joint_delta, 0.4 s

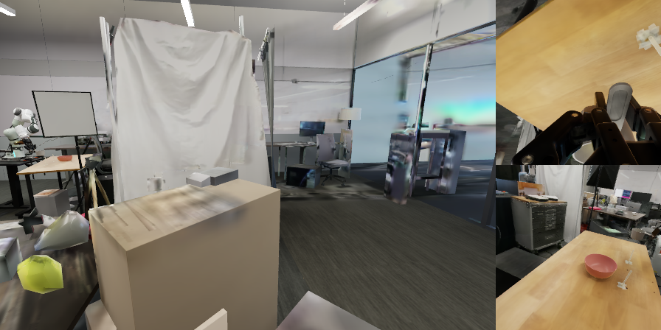R joints 7 30 -48 -117 70 148 -79, 527 -415 182, 43 -11 -89, 21 98 -2, 20. Camera 2899 -3476 615, 7 98 -20, 100 -7 0

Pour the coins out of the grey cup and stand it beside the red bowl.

R509489489489472485521480
